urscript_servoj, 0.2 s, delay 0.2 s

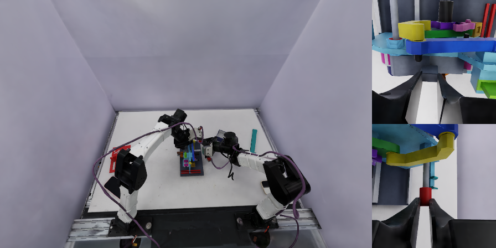R joints 19 99 46 27 -43 -76, 395 -73 127, 40 86 -31, 61 1 80, 14. L joints -32 119 110 -65 25 55, 361 38 144, 0 -48 -88, -100 0 0, 22. Camera -55 41 878, 62 -2 -79, -4 -100 0
servoj([0.3283, 1.7246, 0.7942, 0.4653, -0.7505, -1.3220]) # right
rq_move(217) # right
servoj([-0.5505, 2.0828, 1.9233, -1.1390, 0.4320, 0.9588]) # left
rq_move(197) # left

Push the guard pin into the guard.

servoj([0.3420, 1.7377, 0.8066, 0.4674, -0.7460, -1.3135]) # right
rq_move(255) # right
rq_move(228) # left
